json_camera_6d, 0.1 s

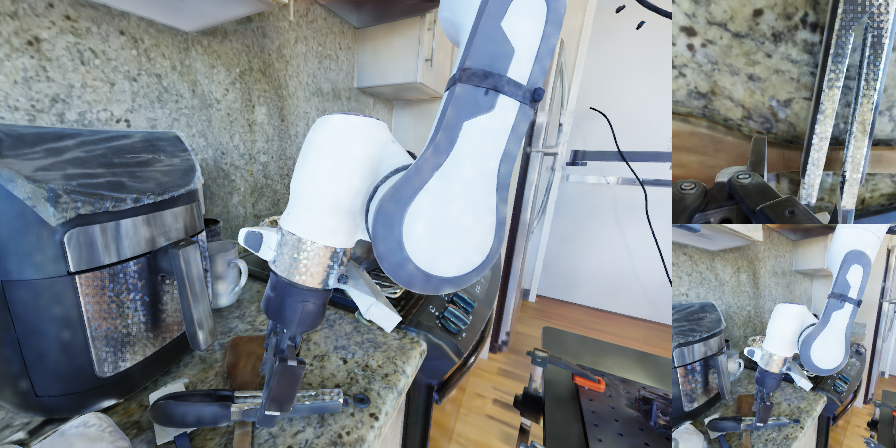R -85 213 373, -30 94 18, 20 25 -95, 75. Camera 334, 1 -97 -25
{"arm": {"position": [-0.085, 0.213, 0.373], "rotation": [0.933, 0.247, 0.260, 0.199, 0.247, -0.948], "gripper": 0.075}}

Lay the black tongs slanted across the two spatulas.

{"arm": {"position": [-0.065, 0.154, 0.362], "rotation": [0.938, 0.228, 0.262, 0.204, 0.248, -0.947], "gripper": 0.084}}
